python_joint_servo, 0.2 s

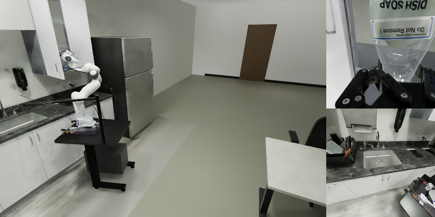R joints 42 -62 -55 -110 -118 145 61, 425 -492 697, 71 -70 5, 71 71 0, 63. Camera -1179 1818 972, 10 -91 -39, -99 -11 0
arm.servo_j([0.737, -1.084, -0.967, -1.915, -2.052, 2.530, 1.070])
arm.gripper.move(0.063)

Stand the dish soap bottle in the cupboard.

arm.servo_j([0.829, -1.052, -1.030, -1.827, -2.080, 2.545, 1.060])
arm.gripper.move(0.029)
